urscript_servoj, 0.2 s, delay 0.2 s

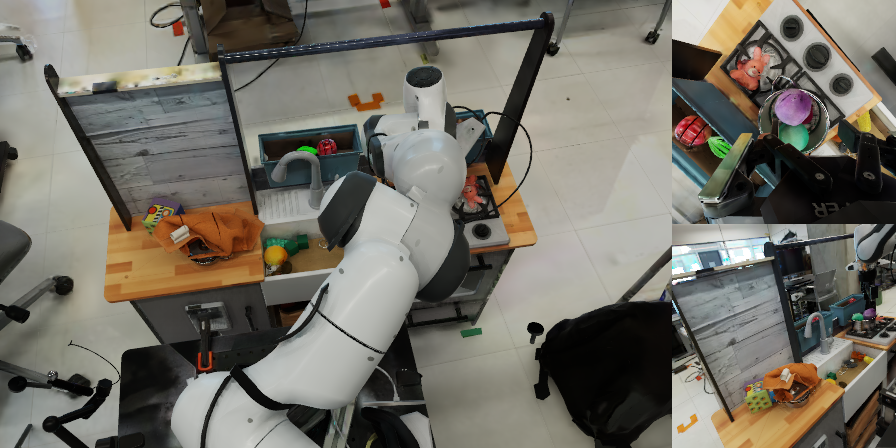R joints -45 62 24 -70 -39 133 -57, 666 -402 182, 4 -19 -98, -74 65 -16, 74. Camera -139 -80 1271, 53 -6 -84, -12 -99 0
servoj([-0.7937, 1.0805, 0.4159, -1.2263, -0.6830, 2.3168, -0.9984])
rq_move(42)

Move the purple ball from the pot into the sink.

servoj([-0.7646, 1.2036, 0.4137, -1.0586, -0.6743, 2.2787, -1.0524])
rq_move(41)
